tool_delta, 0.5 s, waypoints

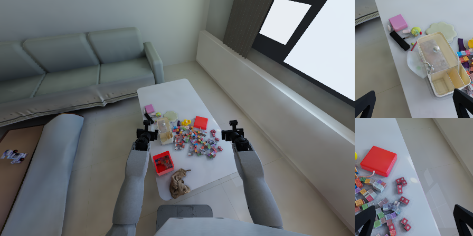R 363 722 433, 11 59 80, 98 -18 0, 89. L -206 725 437, -5 60 80, 99 12 -3, 89. Base. Camera 1059, 0 80 61, 100 1 0

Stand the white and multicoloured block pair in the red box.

R500500500500500500500 L500500500500500500500 B524501500
